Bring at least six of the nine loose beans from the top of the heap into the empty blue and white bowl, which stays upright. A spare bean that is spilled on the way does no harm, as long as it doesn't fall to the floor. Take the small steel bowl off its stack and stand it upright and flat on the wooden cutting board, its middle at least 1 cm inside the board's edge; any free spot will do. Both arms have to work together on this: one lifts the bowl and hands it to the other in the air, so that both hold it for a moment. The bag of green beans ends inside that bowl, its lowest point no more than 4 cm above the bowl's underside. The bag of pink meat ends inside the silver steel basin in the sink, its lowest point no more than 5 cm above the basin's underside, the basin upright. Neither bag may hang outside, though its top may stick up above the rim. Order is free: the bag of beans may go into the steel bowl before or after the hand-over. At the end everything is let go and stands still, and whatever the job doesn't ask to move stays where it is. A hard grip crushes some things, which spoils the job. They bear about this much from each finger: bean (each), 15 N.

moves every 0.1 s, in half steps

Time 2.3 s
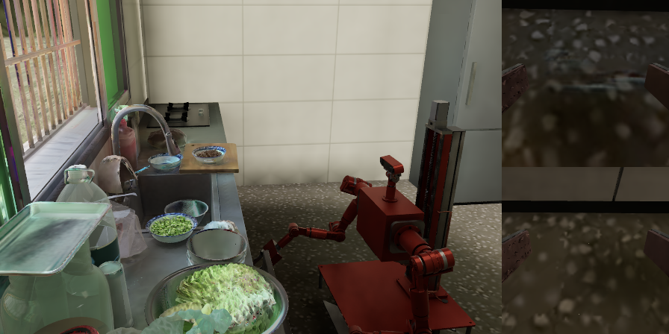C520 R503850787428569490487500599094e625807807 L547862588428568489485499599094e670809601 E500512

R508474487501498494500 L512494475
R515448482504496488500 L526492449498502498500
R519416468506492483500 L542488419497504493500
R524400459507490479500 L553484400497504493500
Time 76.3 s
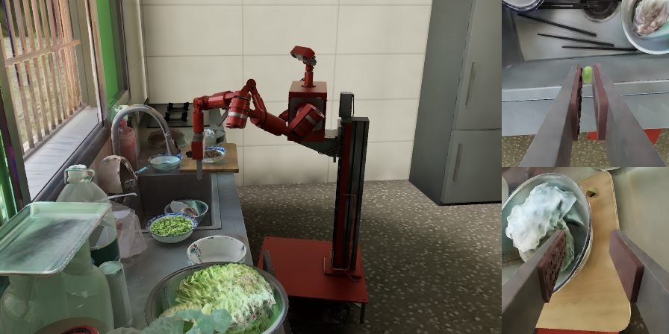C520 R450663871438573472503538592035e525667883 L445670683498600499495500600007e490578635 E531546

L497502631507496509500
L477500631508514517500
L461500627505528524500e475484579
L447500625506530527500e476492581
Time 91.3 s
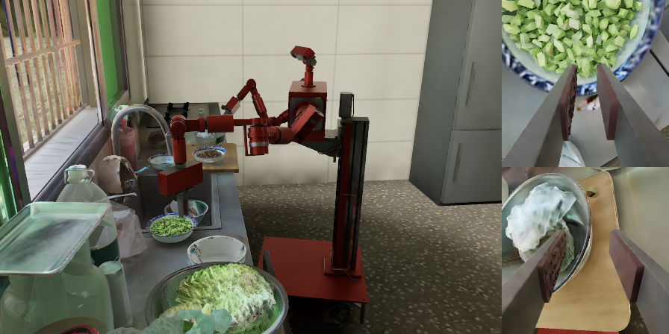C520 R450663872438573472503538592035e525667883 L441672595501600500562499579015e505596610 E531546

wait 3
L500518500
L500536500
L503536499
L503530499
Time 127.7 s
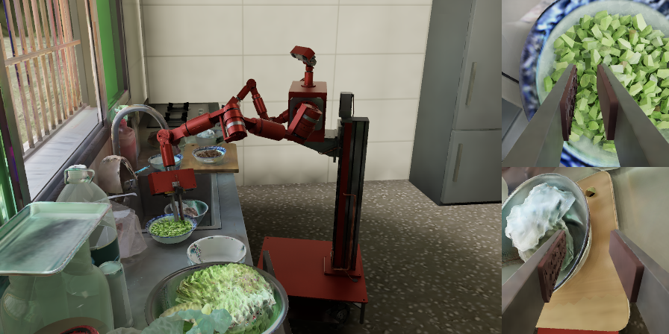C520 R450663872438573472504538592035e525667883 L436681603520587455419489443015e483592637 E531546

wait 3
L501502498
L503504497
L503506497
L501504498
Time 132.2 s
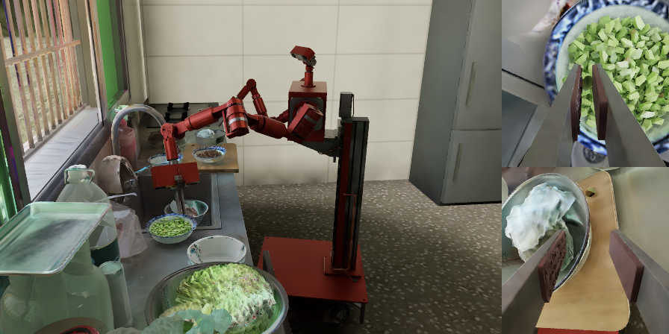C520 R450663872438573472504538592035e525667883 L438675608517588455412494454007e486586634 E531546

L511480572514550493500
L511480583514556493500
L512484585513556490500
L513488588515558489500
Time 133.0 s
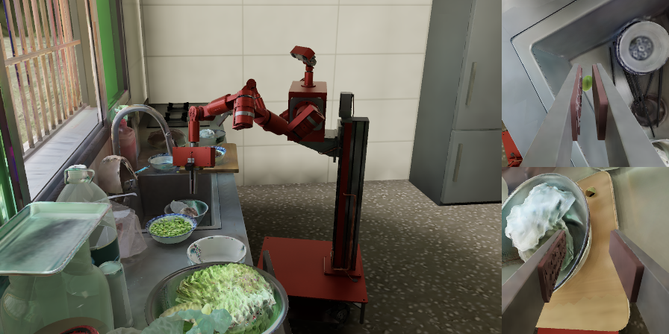C520 R450663872438573472504538592035e525667883 L444671642498595469406510533007e495577628 E531546

L516498591515558491500
L515496589515556489500
L516496591515558489500
L514498591515558491500
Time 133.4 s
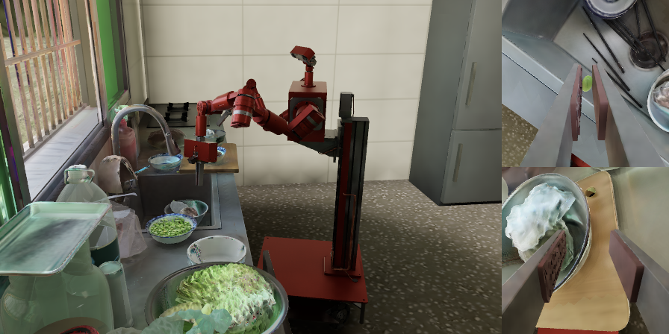C520 R450663872438573472504538592035e525667883 L447671664494598483435509575007e494576630 E531546

L509498591515558491500
L504500588515558489500
L499500589514558488500
L492500592513554495500
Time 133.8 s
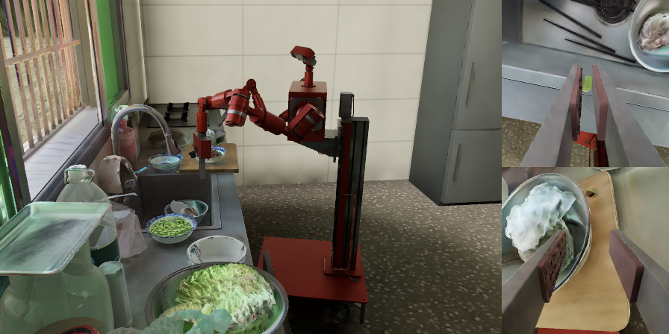C520 R450663872438573472504538592035e525667883 L447670683497600496474503597007e490577637 E531546

L487500599512552498500
L472498614509542510500
L458498625508534523500
L443498624508532527500
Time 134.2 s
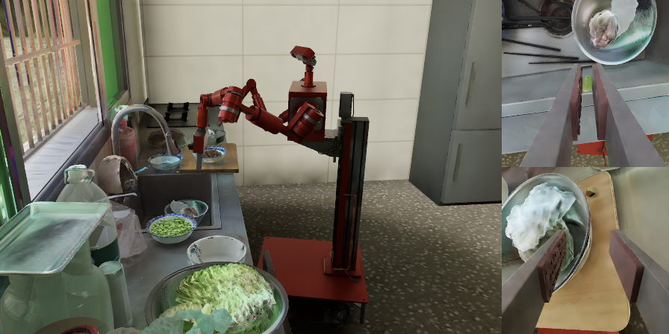C520 R450663872438573472504538592035e525667883 L441670704489599504502496600007e484577647 E531546

L435500618506530526500
L428500619506530526500
L428500619506530526500
L427500617506530526500
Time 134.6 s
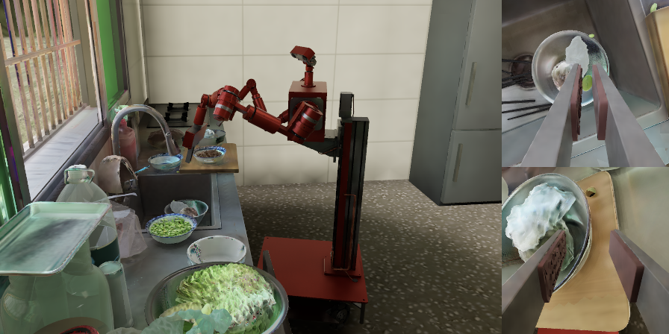C520 R450663872438573472503538592035e525667883 L424669733469594515528494596007e479580665 E531546

L427500617507532525500
L429500617507530525500
L430502618506528526500
L432514610507530525500
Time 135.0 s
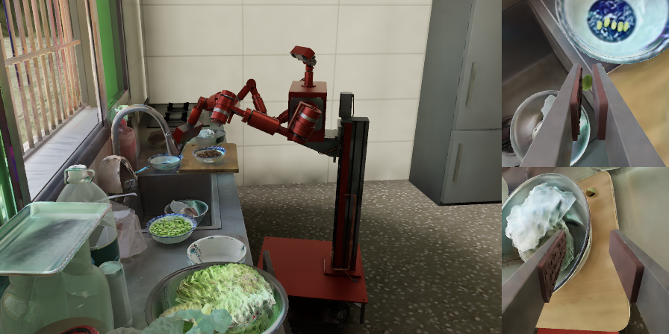C520 R450663872438573472503538592035e525667883 L408669758456585529550497586007e475588680 E531546

L433524602507528525500
L444546576508518517500
L451566560507512509500
L461568540504506506500
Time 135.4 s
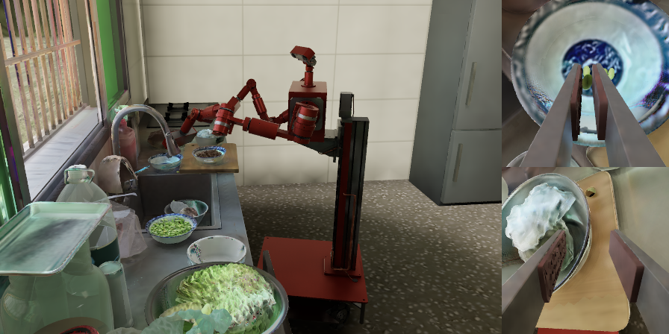C520 R450663872438573472504538592035e525667883 L395679773451578538561500579007e474603692 E531546

L473562532505504504500
L487534514
L500512504
hold
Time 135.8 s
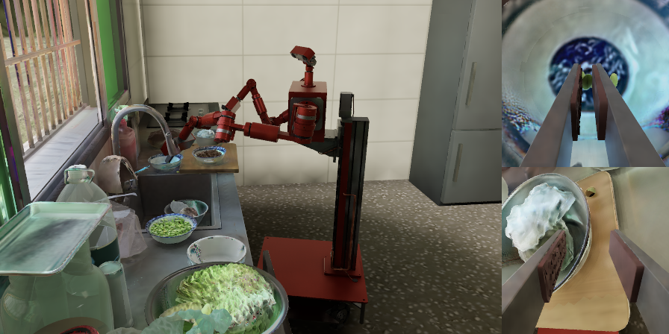C520 R450663872438573472504538592035e525667883 L393685776451577540562499578007e475610696 E531546

hold
L500498500500500500508
L500498500500500500508
L510480491499498497500
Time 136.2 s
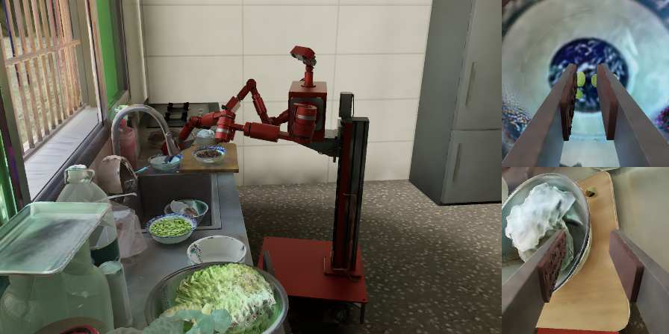C520 R450663872438573472504538592035e525667883 L393685776451577540562499578015e475609695 E531546

L520462483495498496500
L530440471493496495500
L539428464494494493500
L543424460496496494500
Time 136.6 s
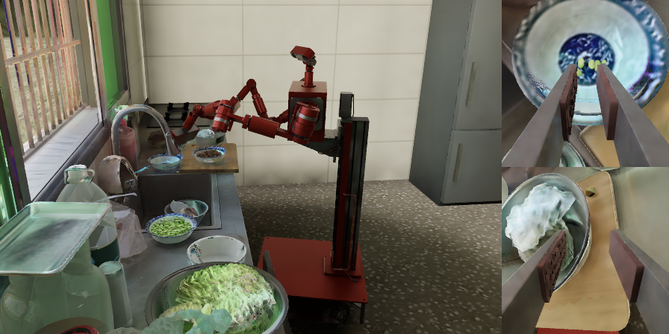C520 R450663872438573472504538592035e525667883 L400674771453581536560499580015e474598690 E531546

L544428458497498497500
L537442464
L531456472
L515478485
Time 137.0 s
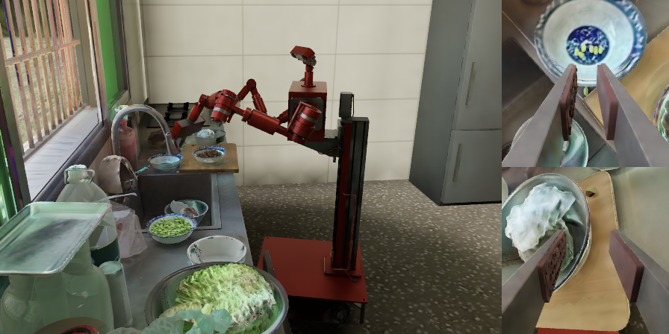C520 R450663872438573472504538592035e525667883 L409662764454582535559499581015e476586680 E531546

L502492494
hold
hold
hold
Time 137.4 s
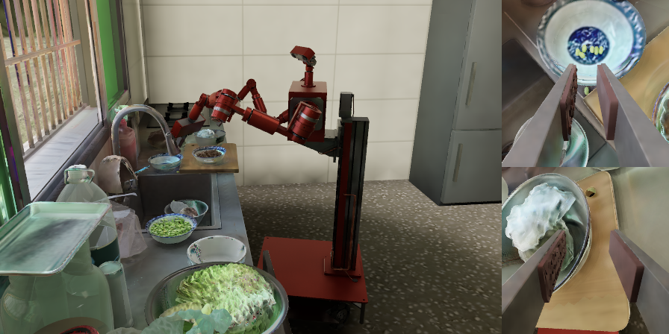C520 R450663872438573472504538592035e525667883 L409661764454582535559499581015e476585679 E531546

hold
hold
hold
hold
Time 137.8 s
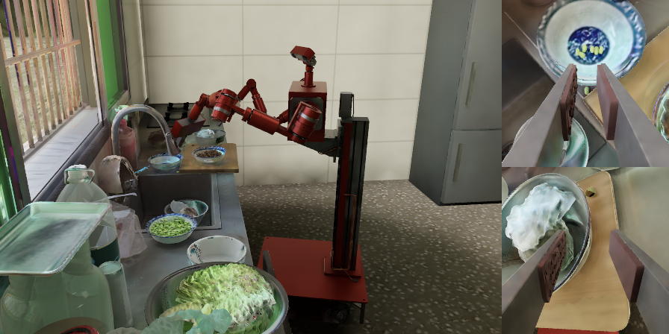C520 R450663872438573472504538592035e525667883 L409662764454582535559499581015e476585679 E531546

hold
hold
hold
hold
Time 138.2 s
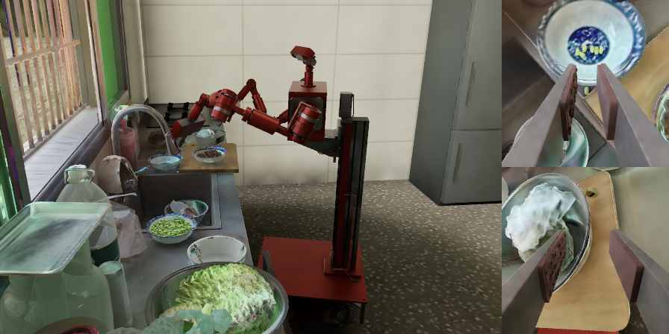C520 R450663872438573472504538592035e525667883 L409662763454582535559499581015e476585679 E531546

done
